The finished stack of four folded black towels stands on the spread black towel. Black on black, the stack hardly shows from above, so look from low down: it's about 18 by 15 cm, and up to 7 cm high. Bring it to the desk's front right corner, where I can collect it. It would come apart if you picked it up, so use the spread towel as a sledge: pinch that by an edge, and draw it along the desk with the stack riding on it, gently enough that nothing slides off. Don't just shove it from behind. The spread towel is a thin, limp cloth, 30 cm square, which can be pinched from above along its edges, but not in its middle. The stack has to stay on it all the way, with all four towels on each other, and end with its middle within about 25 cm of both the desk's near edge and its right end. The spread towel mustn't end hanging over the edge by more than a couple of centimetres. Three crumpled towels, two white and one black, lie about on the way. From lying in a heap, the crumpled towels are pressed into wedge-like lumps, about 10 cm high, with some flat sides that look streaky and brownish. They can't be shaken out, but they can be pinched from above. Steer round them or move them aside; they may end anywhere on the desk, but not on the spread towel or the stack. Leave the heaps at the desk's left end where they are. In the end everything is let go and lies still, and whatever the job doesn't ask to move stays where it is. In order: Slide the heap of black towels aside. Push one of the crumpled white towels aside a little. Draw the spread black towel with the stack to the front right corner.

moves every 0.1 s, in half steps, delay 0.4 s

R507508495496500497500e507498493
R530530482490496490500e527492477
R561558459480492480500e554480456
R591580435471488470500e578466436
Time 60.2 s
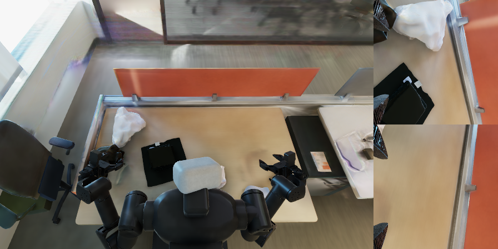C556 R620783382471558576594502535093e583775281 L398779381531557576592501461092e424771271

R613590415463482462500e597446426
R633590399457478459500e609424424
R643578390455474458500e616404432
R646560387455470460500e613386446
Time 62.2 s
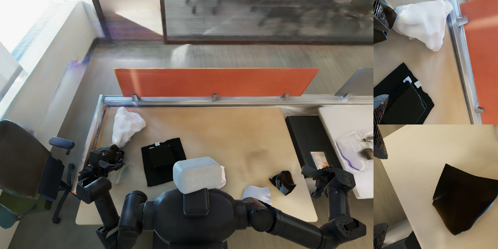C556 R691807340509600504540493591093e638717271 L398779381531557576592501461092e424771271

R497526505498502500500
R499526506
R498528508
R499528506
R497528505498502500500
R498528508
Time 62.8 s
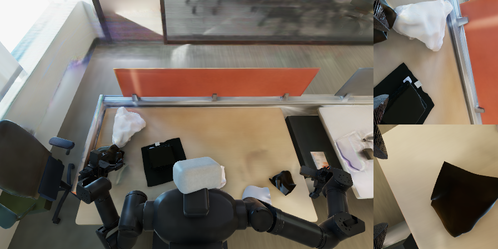C556 R690812341509600504541493591093e639716273 L398779381531557576592501461092e424771271

R498528508
R499522504
R499524504500502500500
R499526506
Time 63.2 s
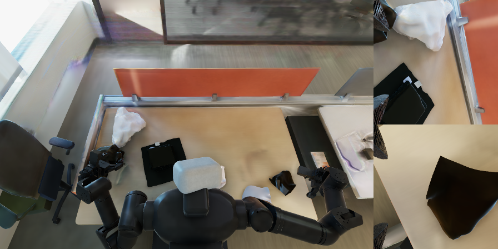C556 R690817343509600503542493591093e639716277 L398779381531557576592501461092e424771271

R499528506
R499528506498502500500
R499528506
R501526504
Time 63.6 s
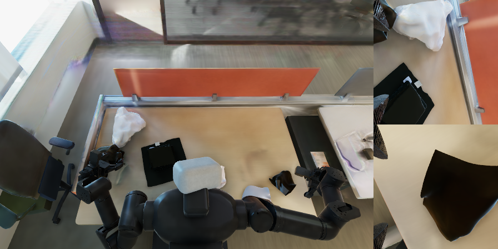C556 R689823344509600504542493590093e640715281 L398779381531557576592501461092e424771271

R502526502496500499500
R498524508e491552496
R490526518
R490522520502502502500
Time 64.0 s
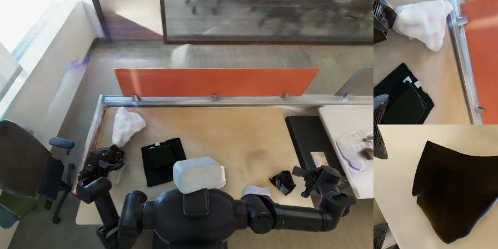C556 R689829346509600503544493590093e640714288 L398779381531557576592501461092e424771271

R486524520
R486522520
R487522516
R487524514500502500500
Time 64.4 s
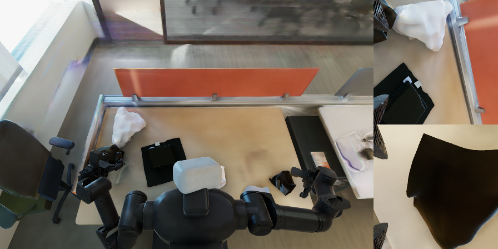C556 R688834347509600501544495590093e638722289 L398779381531557576592501461092e424771271

R487526514
R489516512
R483506511
R479500514
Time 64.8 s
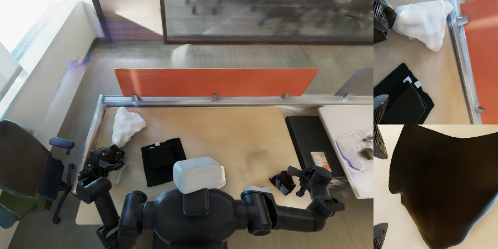C556 R686838349508600501544495590093e636728290 L398779381531557576592501461092e424771271

R472500517
R472500517500500502500
R472500517
R470500518
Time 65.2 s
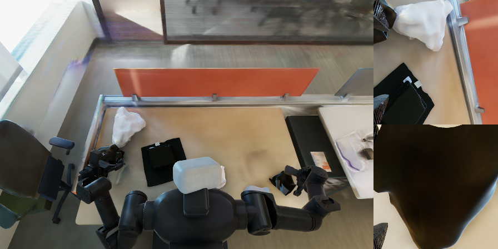C556 R683841351509600501545495589093e635731291 L398779381531557576592501461092e424771271

R468502516
R472502515500498502500
R472502515
R472500517
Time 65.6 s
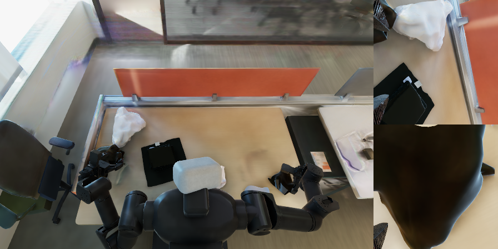C556 R678841354508600501545496589093e635731291 L398779381531557576592501461092e424771271

R470500516500498502500
R470500516
R470500518
R468500518500498502500
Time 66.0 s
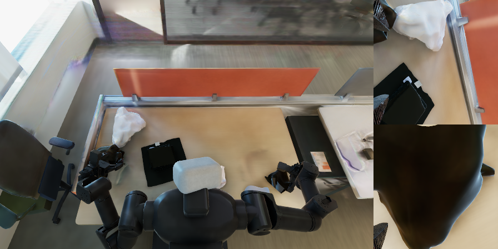C556 R673841357508600501545496589093e635731291 L398779381531557576592501461092e424771271

R468502516
R472500517
R472500517
R472500517500498502500
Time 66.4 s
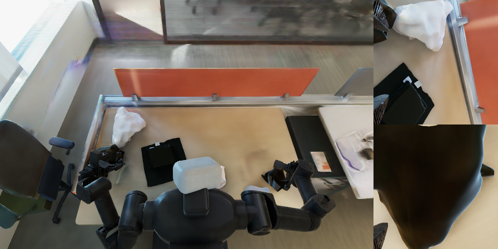C556 R668841360507600500545497589093e634732291 L398779381531557576592501461092e424771271

R470500516
R470500518
R470500518
R468500518500498502500
